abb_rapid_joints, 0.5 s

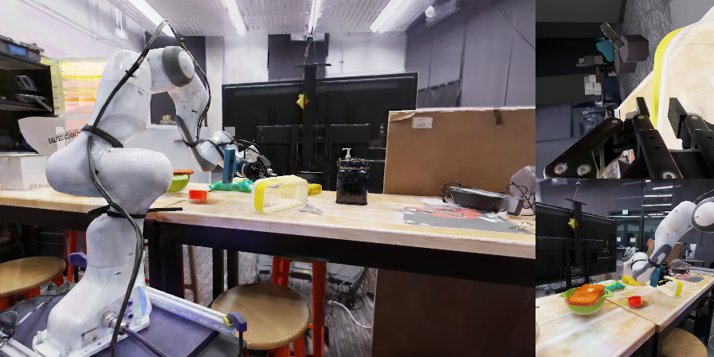R joints 28 22 -20 -112 -55 80 48, 477 -164 105, -39 -90 -19, 9 17 -98, 25. Camera -391 -571 232, 89 44 -13, 44 -90 1
MoveAbsJ [27.7,22.4,-20.2,-111.6,-54.8,79.9,48.1], vmax, fine, tool0;
g_MoveTo 25.4;

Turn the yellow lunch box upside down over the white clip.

MoveAbsJ [23.1,9.7,-20.3,-113.3,-44.2,89.8,38.7], vmax, fine, tool0;
g_MoveTo 88.1;
